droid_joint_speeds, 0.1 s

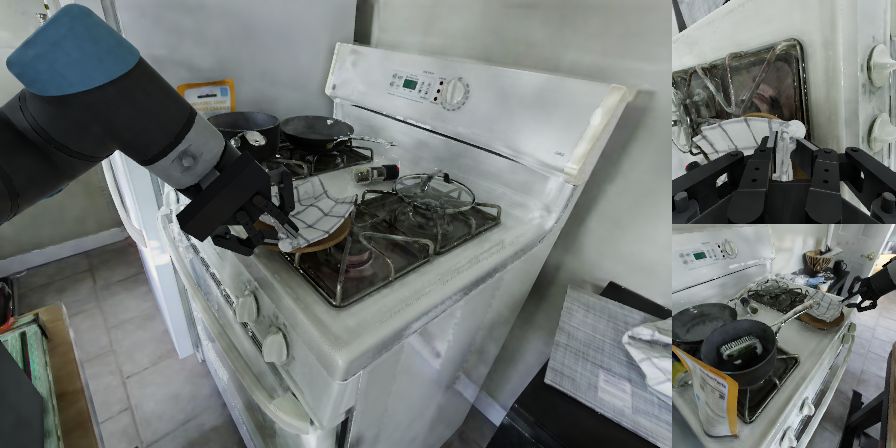R joints -217 -89 161 -195 -69 66, 403 -28 83, 62 -2 -79, -78 11 -62, 12. Camera 218 -366 341, 54 65 -53, 79 -61 6

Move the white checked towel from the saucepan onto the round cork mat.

[0.01, 0.05, 0.01, -0.03, -0.01, 0.01, 1.00]
